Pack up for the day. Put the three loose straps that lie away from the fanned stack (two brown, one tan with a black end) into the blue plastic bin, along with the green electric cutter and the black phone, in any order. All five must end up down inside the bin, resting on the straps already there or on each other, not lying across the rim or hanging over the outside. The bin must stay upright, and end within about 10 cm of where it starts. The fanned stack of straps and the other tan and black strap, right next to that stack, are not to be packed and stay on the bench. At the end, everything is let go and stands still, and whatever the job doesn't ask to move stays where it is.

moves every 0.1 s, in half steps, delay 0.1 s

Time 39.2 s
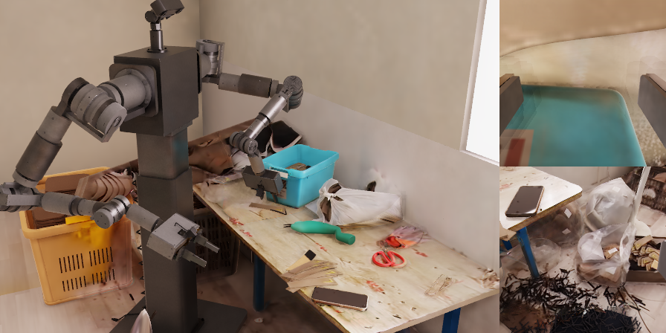C520 R473693591587537467466498406080e329666635 L519728772524588541414499551059e542614791

L501506502e500514513
L499504503e498516513
L497506503
L498506501
L500504500
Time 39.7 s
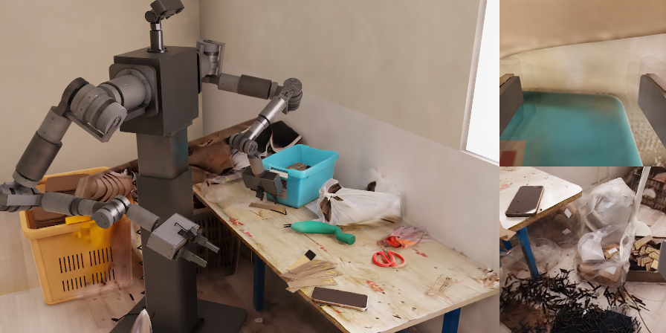C520 R473693591587537467466498406080e329666635 L519729773524588541414499551059e542616793

L501504502
L500504500
L500504500
L500504500e498514511
L500506500e498516513
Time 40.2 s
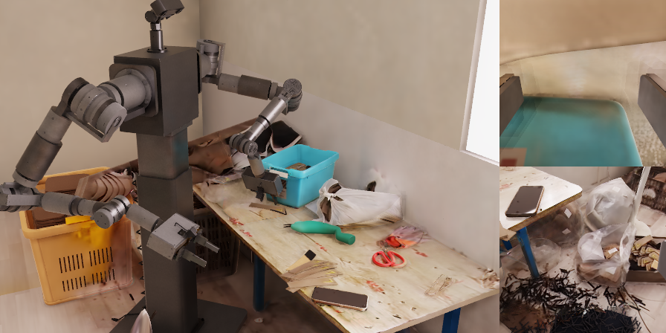C520 R473693591587537467466498406080e329666635 L520730773524588541414499551059e542617793

L496506501
hold
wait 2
L496500495
L495502491
L489502483
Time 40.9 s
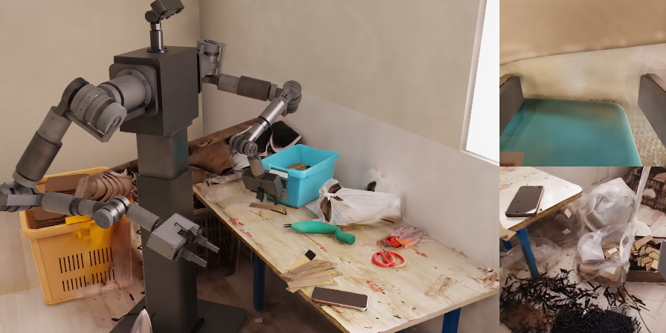C520 R473693591587537467466498406080e329666635 L519731773524588542414500551059e541619794

L486502478
L482502475
L500500500500500500500
L500500500
L500504489
